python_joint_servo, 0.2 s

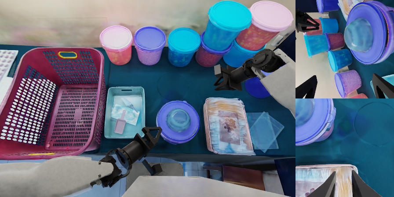R joints -15 -53 26 105 9 -31 78, 499 -254 304, 3 42 -91, 100 -9 -1, 22. L joints 27 68 -90 -140 -53 31 10, 270 37 335, 58 -67 -46, -30 35 -89, 77. Torso joints -87. Base. Head 0 66. Camera 166 61 896, 41 1 -91, 1 -100 0
right.servo_j([-0.265, -0.924, 0.457, 1.835, 0.158, -0.546, 1.360])
right.gripper.move(0.022)
left.servo_j([0.465, 1.182, -1.562, -2.452, -0.927, 0.550, 0.170])
left.gripper.move(0.077)
torso.move(-0.087)
base.move(0.000, 0.000, 0.000)
head.move(0.000, 1.154)

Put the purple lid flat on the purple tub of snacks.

finish()
